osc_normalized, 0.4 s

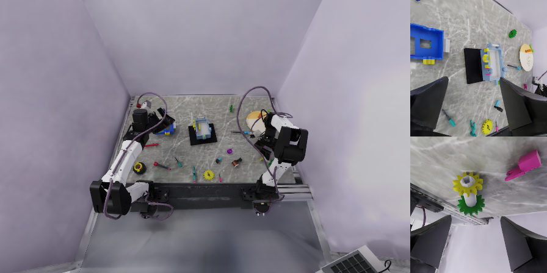R 213 -393 71, -30 -4 -95, 69 -70 -18, 81. L 338 209 228, 83 -33 -46, 1 -80 60, 86. Camera -196 22 937, 53 -3 -85, -2 -100 2

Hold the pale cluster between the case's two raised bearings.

[0.000, -0.003, -0.001, 0.002, 0.001, 0.002, -0.87, 0.000, 0.000, 0.000, 0.000, 0.000, 0.000, -1.00]
